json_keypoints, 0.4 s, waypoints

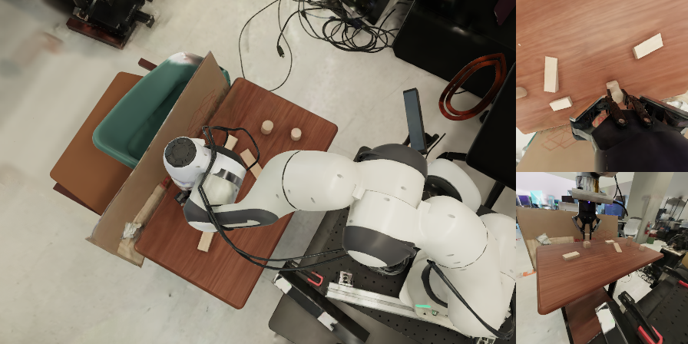R 662 112 57, -1 0 -100, 24 97 0, 29. Camera 357 311 1415, 14 -23 -96, -86 -52 0
{"arm": {"points": [662.3, 112.5, 176.9, 655.6, 88.9, 57.0, 667.5, 136.0, 56.9]}}

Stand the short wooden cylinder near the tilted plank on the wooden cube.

{"arm": {"points": [662.4, 114.3, 165.4, 659.9, 104.2, 45.4, 664.8, 124.0, 45.4]}}
